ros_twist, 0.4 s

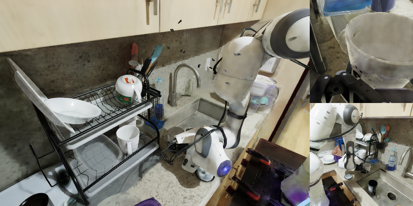R 540 71 22, 83 -35 -42, -39 -92 1, 82. Camera 221 597 638, 57 -64 -52, -75 -66 -1

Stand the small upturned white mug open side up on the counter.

twist: {linear: {x: 0.000, y: 0.002, z: 0.000}, angular: {x: 0.00, y: 0.00, z: 0.00}}
gripper: {position: 0.041}
